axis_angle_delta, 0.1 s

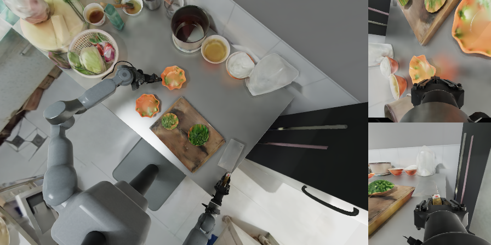R 442 -380 62, 94 19 -27, 20 -98 1, 26. L 642 327 58, 52 -43 -74, -54 51 -67, 2. Camera 472 6 1230, 4 3 -100, 64 -77 0

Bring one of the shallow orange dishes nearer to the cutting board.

right position: 0.4 0.7 0.0; rotation: -0.46 0.01 0.89 2.2; gripper: 0.0
left position: 0.4 -1.8 0.0; rotation: -0.58 0.03 -0.81 0.4; gripper: 0.0
